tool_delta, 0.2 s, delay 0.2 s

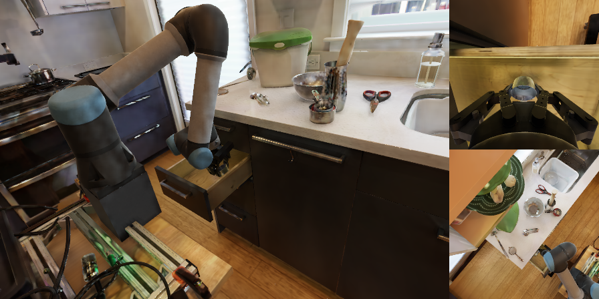R -96 632 886, 14 98 16, -64 22 -73, 48. Camera 369, -7 51 86, 99 13 0

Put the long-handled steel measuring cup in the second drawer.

R501491509502500500466
